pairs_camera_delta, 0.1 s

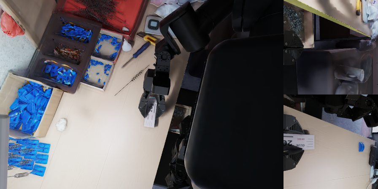R 33 73 743, -9 81 58, -99 -13 2, 36. L 192 104 822, 25 -70 67, 95 30 -5, 2. Camera 772, 0 -19 -98

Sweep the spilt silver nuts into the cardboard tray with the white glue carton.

R: position x=+27 y=+3 z=+0 rotation rx=+0.1 ry=+0.4 rz=-0.4 grip=-12 | L: position x=+0 y=+0 z=+0 rotation rx=+0.0 ry=+0.0 rz=+0.0 grip=-2
